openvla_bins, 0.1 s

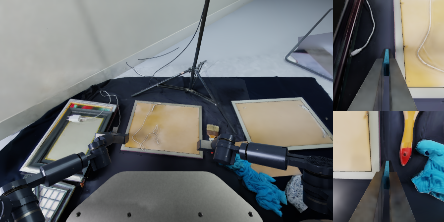R 237 230 922, -3 38 92, 99 11 -1, 0. L -287 145 975, 4 1 100, 99 10 -4, 0. Base. Camera 921, 1 -59 -81

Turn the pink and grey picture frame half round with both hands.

128 129 129 128 128 128 0 128 129 129 128 128 128 0 128 128 128
